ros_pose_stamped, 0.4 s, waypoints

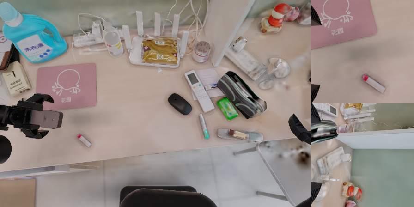R 368 -451 214, 91 33 -26, 34 -94 -1, 94. L 354 394 133, 23 -3 -97, -96 14 -23, 94. Camera 167 11 849, 32 1 -95, 1 -100 -1
right_pose: {position: {x: 0.3683, y: -0.4512, z: 0.2136}, orientation: {x: -0.782, y: -0.136, z: -0.598, w: 0.109}}
right_gripper: {position: 0.0944}
left_pose: {position: {x: 0.3545, y: 0.3943, z: 0.1327}, orientation: {x: -0.651, y: 0.750, z: -0.086, w: 0.076}}
left_gripper: {position: 0.0944}

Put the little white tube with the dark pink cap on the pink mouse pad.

left_pose: {position: {x: 0.2994, y: 0.3190, z: 0.0526}, orientation: {x: -0.438, y: 0.899, z: 0.001, w: -0.002}}
